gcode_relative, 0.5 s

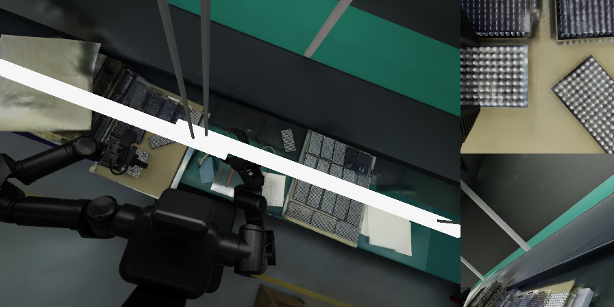R 420 -53 265, 72 68 -14, -56 44 -71, 108. L 210 316 85, 0 0 -100, -13 -99 0, 68. Camera 131 -57 1177, 22 -5 -97, 24 -96 11

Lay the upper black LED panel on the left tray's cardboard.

T2 G91 G1 X7.0 Y-2.0 Z-24.3 A0.0 B0.0 C0.0 S52.0
